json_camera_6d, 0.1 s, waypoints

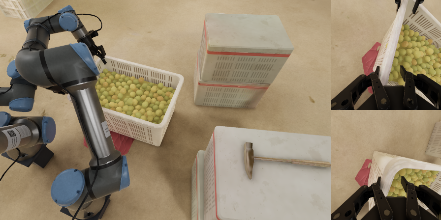R -377 -268 1157, 38 72 58, 92 -21 -34, 56. L -454 -95 1036, 38 20 90, 92 -21 -34, 56. Camera 1073, 0 -57 -82
{"right": {"position": [-0.377, -0.268, 1.157], "rotation": [0.131, -0.659, 0.741, 0.916, -0.205, -0.345], "gripper": 0.056}, "left": {"position": [-0.454, -0.095, 1.036], "rotation": [-0.126, -0.956, 0.264, 0.917, -0.214, -0.337], "gripper": 0.056}}

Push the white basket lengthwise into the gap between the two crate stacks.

{"right": {"position": [-0.377, -0.268, 1.157], "rotation": [0.129, -0.657, 0.742, 0.917, -0.205, -0.341], "gripper": 0.056}, "left": {"position": [-0.456, -0.095, 1.037], "rotation": [-0.121, -0.959, 0.258, 0.917, -0.207, -0.340], "gripper": 0.056}}
